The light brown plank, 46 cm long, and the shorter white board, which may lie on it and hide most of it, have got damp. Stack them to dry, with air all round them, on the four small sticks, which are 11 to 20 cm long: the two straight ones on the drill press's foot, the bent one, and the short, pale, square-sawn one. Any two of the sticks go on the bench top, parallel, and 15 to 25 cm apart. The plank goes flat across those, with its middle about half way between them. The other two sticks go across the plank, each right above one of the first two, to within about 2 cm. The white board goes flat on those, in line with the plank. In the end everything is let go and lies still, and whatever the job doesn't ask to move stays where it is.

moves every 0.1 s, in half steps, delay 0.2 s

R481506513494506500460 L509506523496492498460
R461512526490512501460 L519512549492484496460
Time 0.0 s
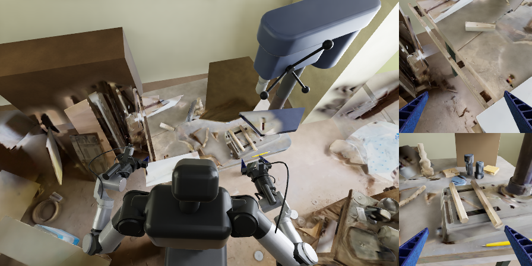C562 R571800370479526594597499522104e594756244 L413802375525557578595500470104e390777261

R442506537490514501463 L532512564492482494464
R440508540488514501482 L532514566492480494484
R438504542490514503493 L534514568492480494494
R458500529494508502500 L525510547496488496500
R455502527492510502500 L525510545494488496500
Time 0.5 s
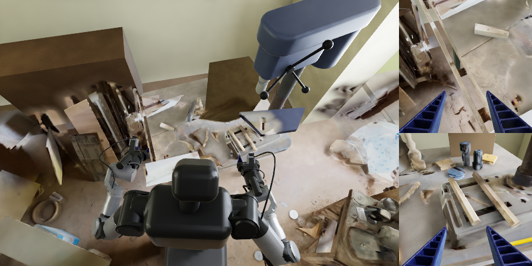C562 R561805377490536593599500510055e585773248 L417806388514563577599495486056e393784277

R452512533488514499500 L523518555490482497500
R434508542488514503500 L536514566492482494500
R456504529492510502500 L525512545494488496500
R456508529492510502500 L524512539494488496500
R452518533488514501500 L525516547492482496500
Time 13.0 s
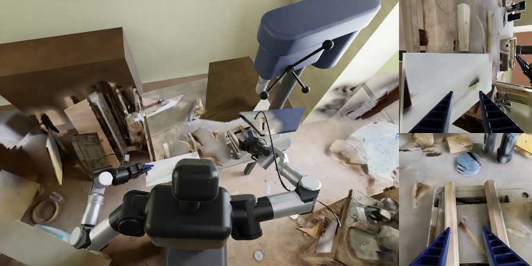C562 R564811405467560573591500541045e610733303 L430811357572550549549414515037e381767261

R536496504 L471494446510500471500
R543494508 L474502461505496482500
R528496504e505518486 L483502483500496492500
R514500501 L482496467505500484500
R504502500 L471496444510500471500
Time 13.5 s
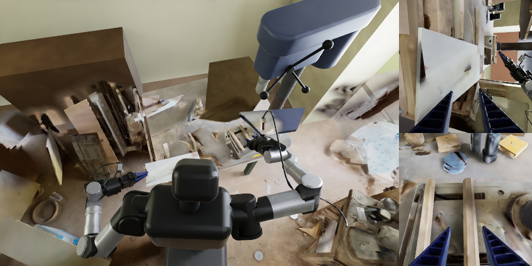C562 R574810407467560573591499542045e610728303 L425810348578535552534407511037e388770254

L471502456507498478500
L474510461507498476500
L475512455510498467500
L482540467505498476500
L491554486501498488500
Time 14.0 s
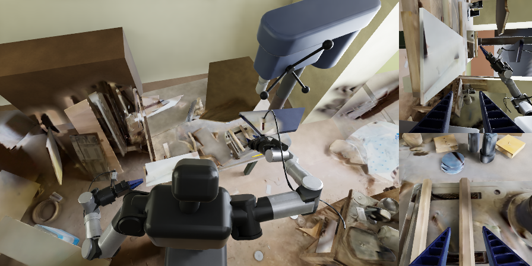C562 R575810407467559573591499542045e611730302 L419809337584513553513401503037e391774254

L498550494502500492500
L500540494502500494500e492508529
L502532498e489502523
L502530498498500498500
L502522500
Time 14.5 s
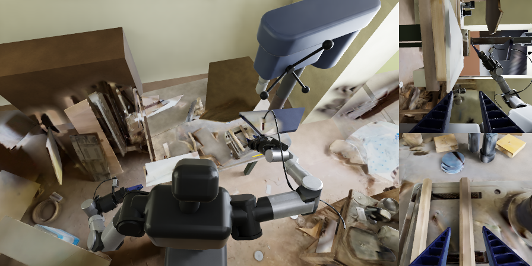C562 R575810407467560573591499542045e611730302 L417821333584502554503400500037e392780262

L502518500500500498500
L502516500
L504514500e491498515
L504512500502500498500e489496513
L502512498
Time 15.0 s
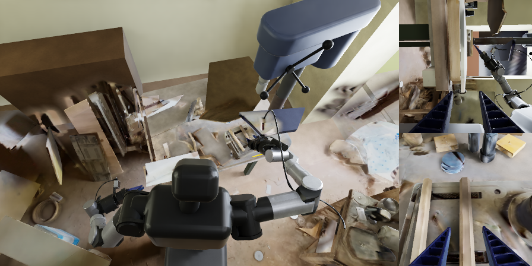C562 R575810407467560573591499542045e611730302 L418825333584501554502400500037e392781265

L502512500
L500508500
L502504500
hold
hold
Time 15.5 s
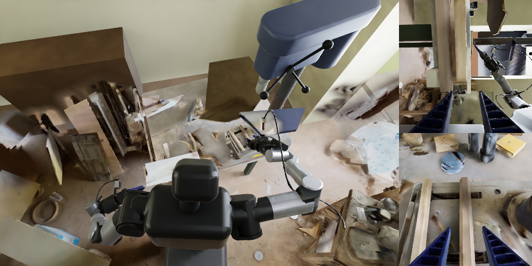C562 R575810407467560573591499542045e611730302 L418827333584500554501400499037e391781268

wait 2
L512504505
L523506513
L535504520500500498490
L539502524500500498490
L541498524500500498494
L541498524
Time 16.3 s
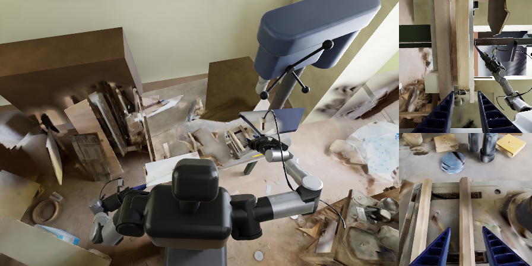C562 R575810407467560573591499542045e611730302 L423828337584500554501400499031e392782267

L541498522
L539498522e504502496
L523498513500500500472e498498498
L506498502500502500472
L498498498500500500479
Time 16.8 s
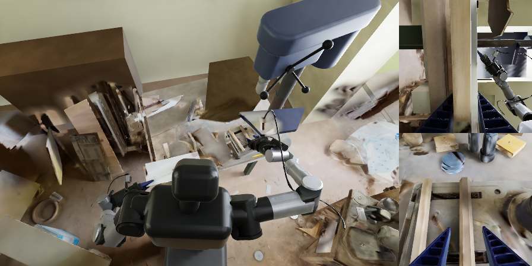C562 R575810407467560573591499542045e611730302 L433828343584500554500400500022e395784266

L498498498500500500479
L500498500500500500479
L500480500
L500462500
L498446504
L501434510
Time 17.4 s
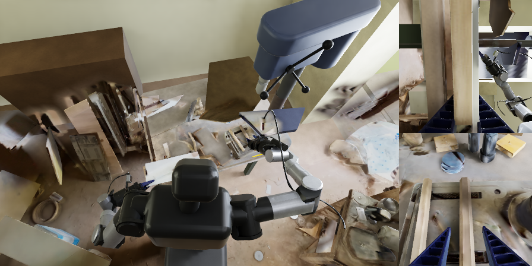C562 R575810407467560573591499542045e611730302 L433826342584501554501400501022e394783265

L500450540504496498490
L500470564504494498490
L499482552504494498490
L501486550504496498490
L500492564502494498490
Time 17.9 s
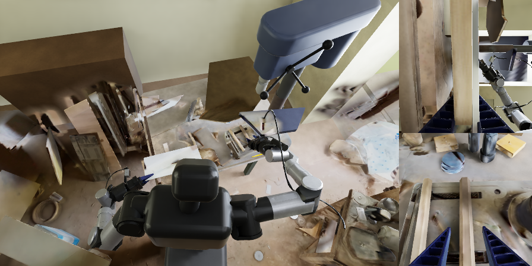C562 R575810407467560573591499542045e611730302 L432818350583502556502400501022e392780263

L500490562504494498490
L501490552502494498490e512518529
L503492548502494496490
L499488546504494496490
L498488538
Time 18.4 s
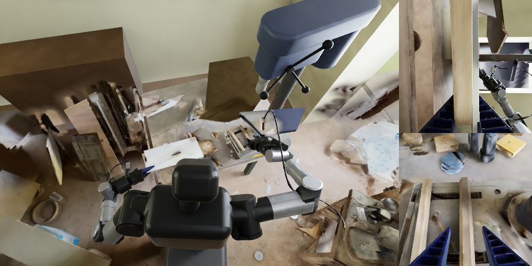C562 R575810407467560573591499542045e611730302 L432818364580502561502400501022e393784270

L500490528
L501490524502498498490
L501492520
L501490518
L501490514502498498490
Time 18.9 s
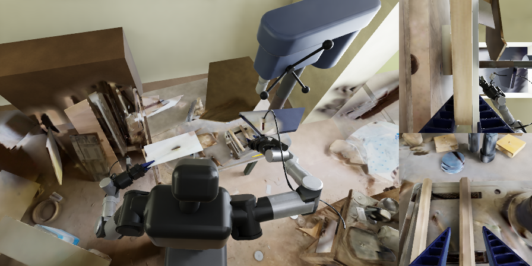C562 R575810407467560573591499542045e611730302 L432818370578502562502400501022e394785275

L501490514
L501488514
L503488514
L501490512
L500490508
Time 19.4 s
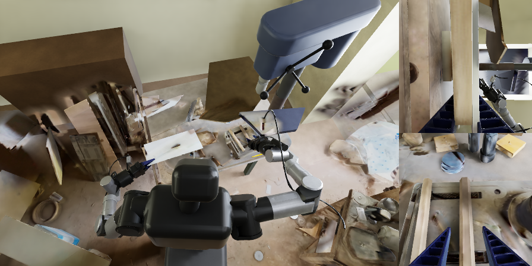C562 R575810407467560573591499542045e611730302 L432818373578502563502400501022e394786277

L500490506
L500490504
L500490504
L500490504
L500490504
L500490502
L500494502
L500496502
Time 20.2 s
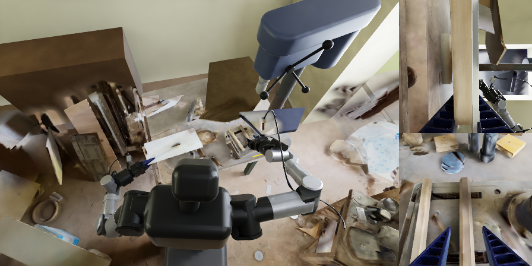C562 R575810407467560573591499542045e611730302 L432818374578501563501400500022e394786278

hold
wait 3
L502510500500498500490
L502518500
L502520500
L504518500500498500490
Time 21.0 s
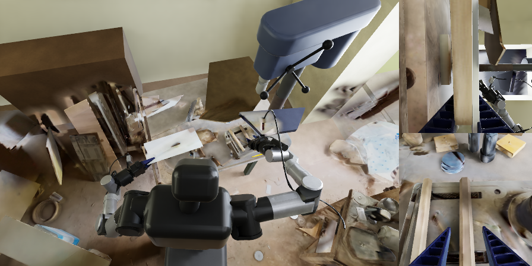C562 R575810407467560573591499542045e611730302 L432818374577501564501400500022e394786278

L504516500
L504516500
L504514500
L506512498
L504512498
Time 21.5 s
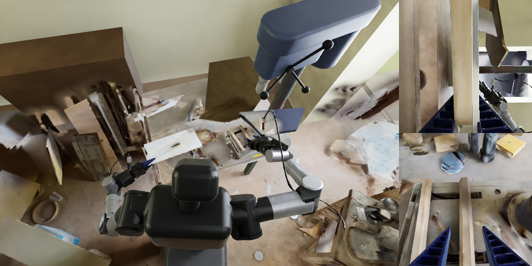C562 R575810407467560573591499542045e611730302 L432822375576500565501400500022e396787279

L504510498
L504508498
L504504498
L504504498
L504502498
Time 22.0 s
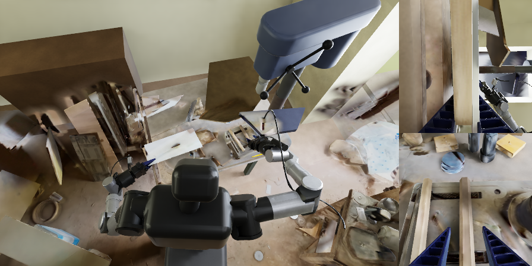C562 R575810407467560573591499542045e611730302 L432823375576500565501400500022e396788280

L504502498
L504502498
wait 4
L500500500500500500514
L500500500500500500508
L500502500500500500506
L498508500
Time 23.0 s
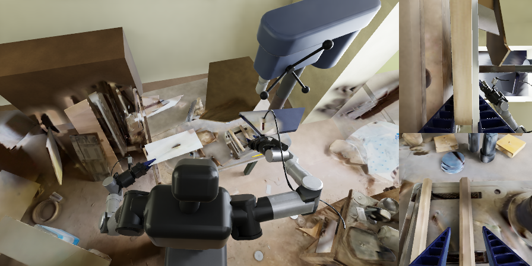C562 R575810407467560573591499542045e611730302 L432823374577500564500400499027e396788280

L498508500
L498506500
L493504484498506500500
L488502469500512500500
L484500461500514500500
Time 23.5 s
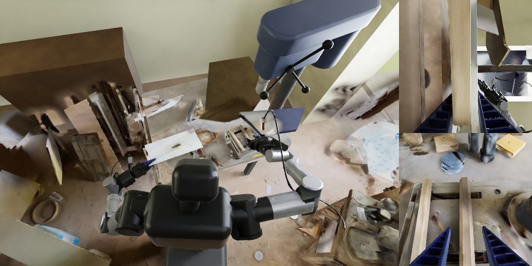C562 R575810407467560573591499542045e611730302 L432823374577500564500400499030e396788281

L484500461498514500500
R498512504 L491496479498508500488
R496522508 L496490494500502500488
R496524508 L500488498500500500492
R498512506 L498494500
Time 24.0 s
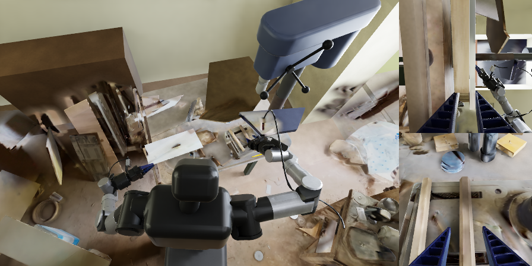C562 R575812407467560573591500542045e611731302 L430823366583500556500400500022e393786282

R500510506 L496496502
R500510506 L494498506
R498510506 L494498506
R498510504 L496500506
R498508504 L496500504
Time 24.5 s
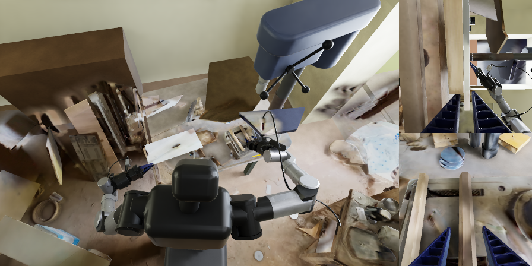C562 R574816408467560573591499542045e610735304 L430821367583500556500400500018e393785281

R500506504 L496500504
R500506506500498500500 L496500504
R500506504 L498498502
R502504502500500500460 L498498500500500500483
R500500500500502500460 L498500500500500500483
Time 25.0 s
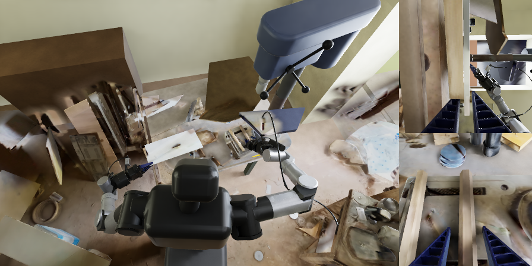C562 R574818409466560573590499543045e609737305 L429821368583500556500400500018e393785283

R500500502500500500468 L498500500500500500493
R498498500500498500480 L498500500500500500495
R500498502500502500480 L500498500500500500495
R502500500500502500480 L500498500500500500495
hold
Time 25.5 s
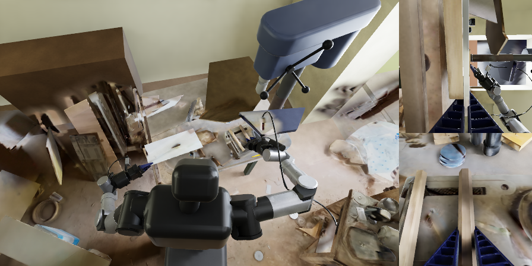C562 R574818409467560573591500542021e609738305 L429821368583500556500400500006e393785283

hold
hold
hold
hold
hold
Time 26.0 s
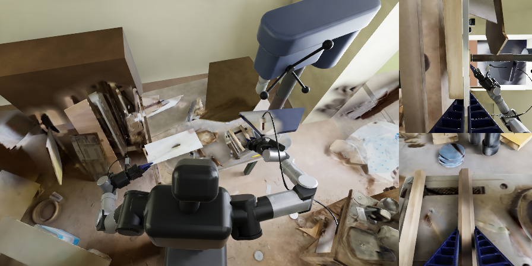C562 R574818409466560573591499542021e609736305 L429821368583500556500400500006e392785282

R488476499 L498480500
R478454497 L494460498
R464462494 L482456495
R461488490 L486476495
R445500485500500500490 L482482493
R431500486 L475474491
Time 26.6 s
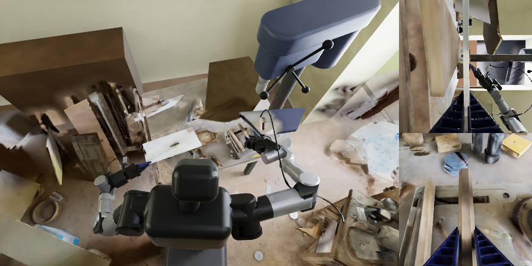C562 R570812409467560573591499542021e609731305 L427815368583500556500400500006e390783279

R445500489 L480478495
R447496489500502502490 L471484492
R443500487 L455482487
R419500483500502502490 L439480488
R451500489 L461488492
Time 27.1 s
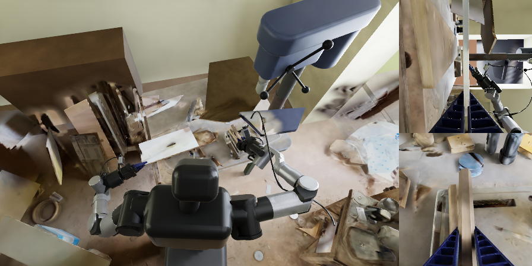C562 R555812406469560573592499540021e609740304 L419810365583500556500400500006e387780279

R449498491 L467488512
R441500491 L461480526502498500495
R421500489500502502490 L452476535502494500495
R452498495 L469486522
R450496497 L480488531
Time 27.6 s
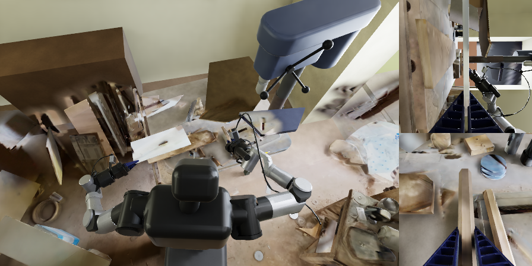C562 R542813403470560574592499538021e606749306 L410807367582500557500400500006e383777283

R440498500 L483488547500498500495
R418496495500500502490 L479484559500496500495
R452498497e471540516 L488492537
R450498499e467538516 L492494527
R442502503500504500490 L491496525500498500495
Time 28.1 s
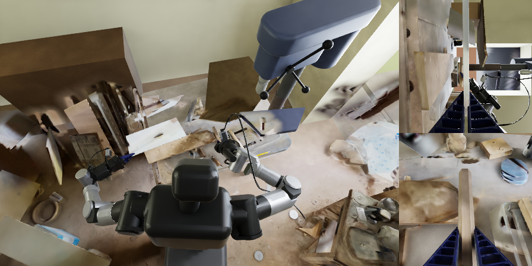C562 R527813403471560575593499537021e598760312 L404804377580500560500400500006e382775292

R424500504 L490490533
R454502503 L493496520
R456502505 L498498508
R444504507
R424500506500502500490
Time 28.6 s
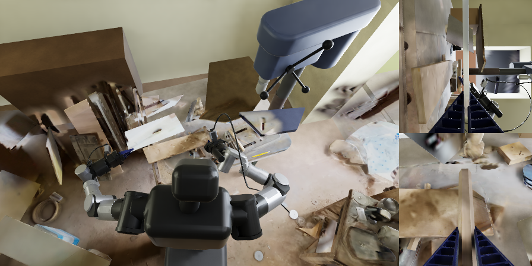C562 R512813404472560575593499535021e587769319 L402803383579500561500400500006e382774299

R456502507
R454502507
R446504509
R432500506500502500490
R458502506
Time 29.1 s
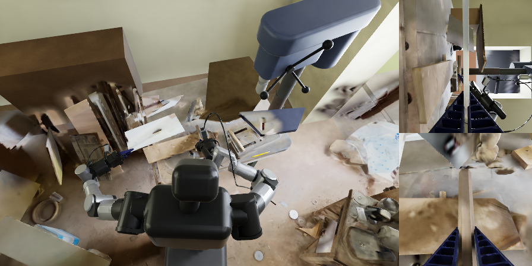C562 R496813405472560575594499535021e575774325 L402803383580500561500400500006e382774299

R468512504
R476522505
R474522502
R482514503
R492514500
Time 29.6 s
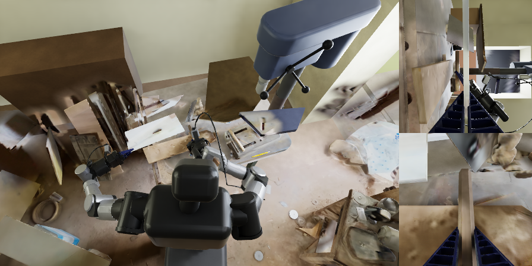C562 R488815406474560576594499534021e566776328 L402803383580500561500400500006e382774299

R498516500
R500518500e495512488
R500516500
R502514500 Le494494494
R502512500 Le494494494
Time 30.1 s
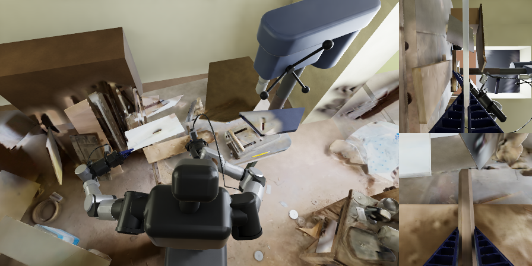C562 R486818407474560576594499534021e563778327 L402803383580500561500400500006e382774299

R502514498
R502514498
R500510498
R500504500
hold
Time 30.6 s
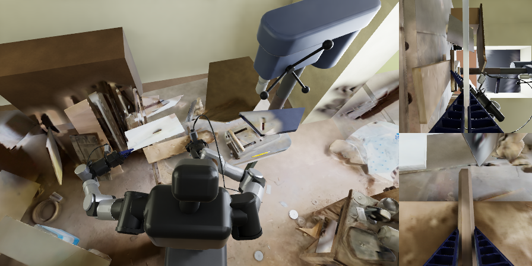C562 R486821407474560576594499534021e563779326 L402802383580500560500400500006e382773299

hold
hold
hold
hold
R500502500498502500522
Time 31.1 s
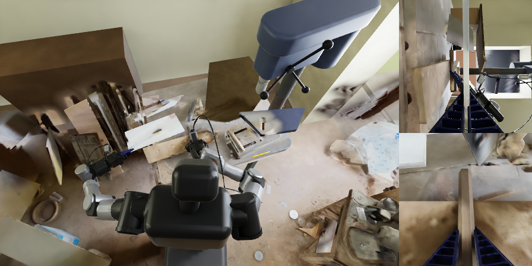C562 R486821407474560576594499534021e563779326 L402803383580500561500400500006e382773299

R500502500500502500521
R500500500500500502518
hold
hold
hold
hold
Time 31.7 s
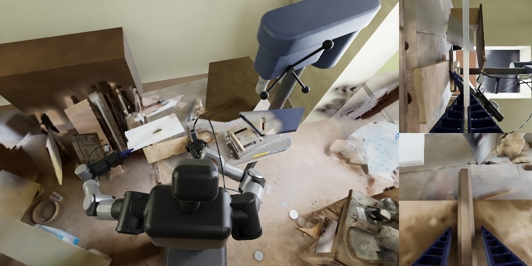C562 R486822407474560576594499533041e563779326 L402803383580500561500400500006e382773299

R504474496
R506450492
R529450486
R551466479502496500500
R559480476
R559486478502496502500
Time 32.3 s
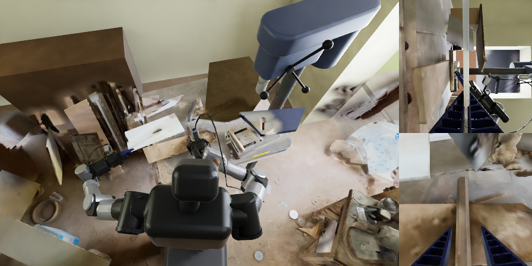C562 R492814404473560576594499534041e569777325 L402803383580500561500400500006e382773299

R565494482
R571500484502496500500
R566496492
R570498500502496502500e560474456
R570496504502494502500e556470457
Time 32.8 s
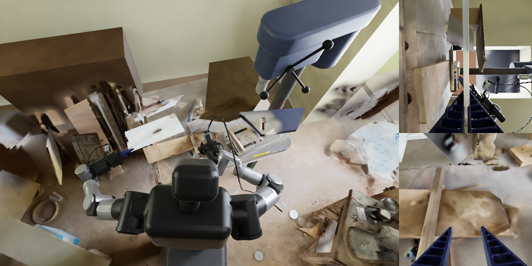C562 R507812400471558576593499537041e585772318 L402803383580500561500400500006e382773299

R572498506
R573496512502496502500
R571498512
R577500513502498500500
R573498514502496500500
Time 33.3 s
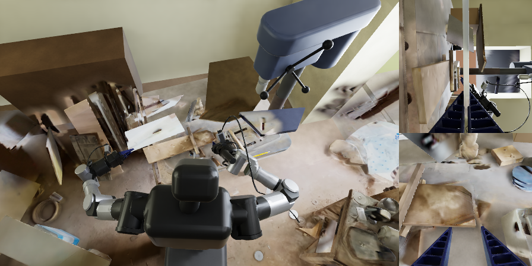C562 R524811401466557575591500541041e598763308 L402803383580500561500400500006e382773299

R577500513502496500500
R573500512
R565502510500498500500
R553502509
R545500509502500500500
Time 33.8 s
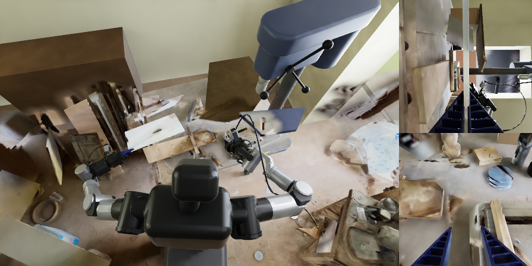C562 R542810404463555575589500545041e607750303 L402803383580500561500400500006e382773299

R532500506
R528502504500498500500
R524502505
R522498507
R516500503
